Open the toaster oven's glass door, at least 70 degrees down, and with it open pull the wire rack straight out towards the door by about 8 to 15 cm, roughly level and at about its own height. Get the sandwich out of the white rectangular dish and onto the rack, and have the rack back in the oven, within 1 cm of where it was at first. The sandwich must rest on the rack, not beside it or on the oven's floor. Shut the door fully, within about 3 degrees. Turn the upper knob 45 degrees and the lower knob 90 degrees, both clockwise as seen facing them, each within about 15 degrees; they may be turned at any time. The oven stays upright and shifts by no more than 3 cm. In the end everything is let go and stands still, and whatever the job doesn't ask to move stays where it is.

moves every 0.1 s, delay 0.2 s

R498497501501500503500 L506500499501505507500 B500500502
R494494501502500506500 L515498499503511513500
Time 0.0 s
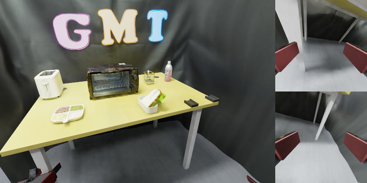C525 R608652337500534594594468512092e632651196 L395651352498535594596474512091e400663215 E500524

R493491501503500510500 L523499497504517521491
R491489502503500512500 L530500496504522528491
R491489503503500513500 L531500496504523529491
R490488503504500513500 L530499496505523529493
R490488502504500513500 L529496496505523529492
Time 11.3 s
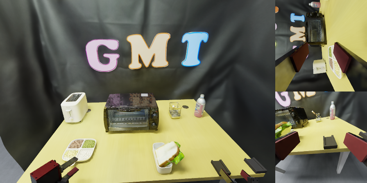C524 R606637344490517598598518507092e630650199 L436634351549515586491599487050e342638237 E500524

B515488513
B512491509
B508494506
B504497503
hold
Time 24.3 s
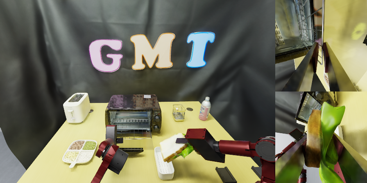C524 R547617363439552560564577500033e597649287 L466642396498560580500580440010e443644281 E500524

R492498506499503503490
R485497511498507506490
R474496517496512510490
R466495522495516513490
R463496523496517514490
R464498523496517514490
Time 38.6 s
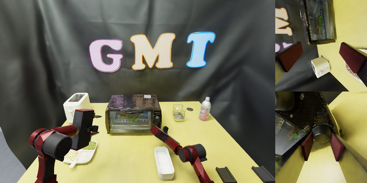C524 R530644420473530592574567500034e582649286 L448609388530548583484588455075e428643292 E500524

R501499501500500500512
hold
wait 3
R500497494
R500495487
R500485485501501501500
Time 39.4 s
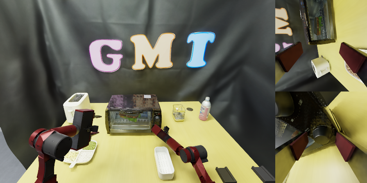C524 R530644421472528592571571500056e583649285 L448609388530548583484588455075e428643292 E500524

R501474485502502501500
R501464491503503500500
R501457498503503500500
R500472509502502500495
R500491519501501500495
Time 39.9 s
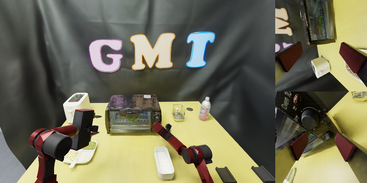C524 R532631414475525594571571500056e579650282 L448609388530548583484588455075e428643292 E500524

R500497516
R500498510
R500499505500500500460
R500500501500500500460
R500500500500500500469
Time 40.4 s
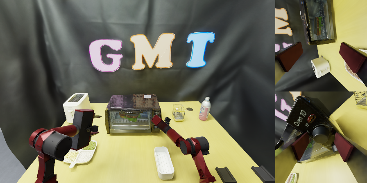C524 R531625420476524594570571500042e577646287 L448609388530548583484588455075e428643292 E500524

R500500501500500500469
R500500500500500500469
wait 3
R500499501500499507490
R499499501499499514490
R499499500499500524490
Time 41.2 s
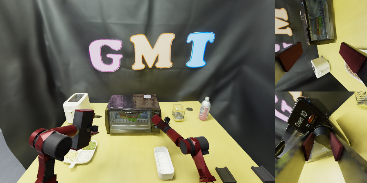C524 R530625420475523594568574500032e577646287 L448609388530548583484588455075e428643292 E500524

R500498500500500532490
R500499500500500534490
R500500500500500534490
R500500500500500526490
R501500500500500518490
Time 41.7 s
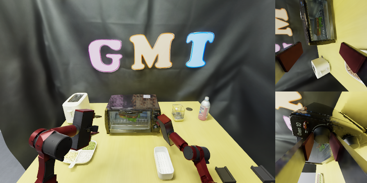C524 R529625421466511594529596499032e578649283 L448609388530548583484588455075e428643292 E500524

R501499500500500510523
R501499500500500502523
R501499500500500500513
hold
hold
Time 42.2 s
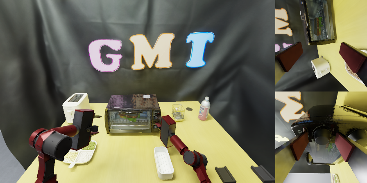C524 R530625421465501594500600499055e580651280 L448609388530548583484588455075e428643292 E500524

hold
R499499491
R499498483
R499494472
R499490463
R499487460
R499485461
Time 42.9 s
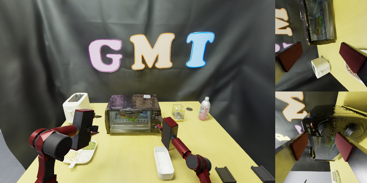C524 R530622412465500594500600500055e577653273 L448609388530548583484588455075e428643292 E500524

R500487471
R500492480
R500496490
R499499498
hold
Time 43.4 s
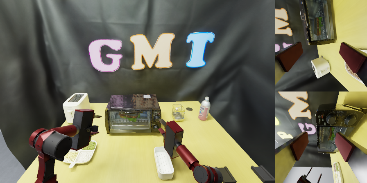C524 R530616396465500594500600500055e571655260 L448609388530548583484588455075e428643292 E500524

hold
hold
hold
hold
hold
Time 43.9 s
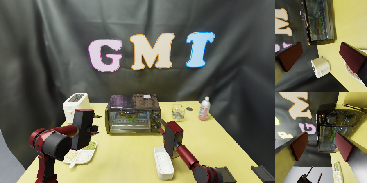C524 R530616396465500594500600500055e570655260 L448609388530548583484588455075e428643292 E500524

hold
hold
hold
hold
hold
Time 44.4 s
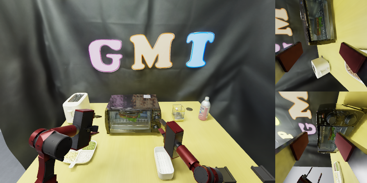C524 R530616396465500594500600500055e570655260 L448609388530548583484588455075e428643292 E500524

hold
hold
hold
hold
hold
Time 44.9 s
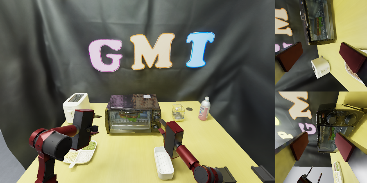C524 R530616396465500594500600500055e570655260 L448609388530548583484588455075e428643292 E500524

done
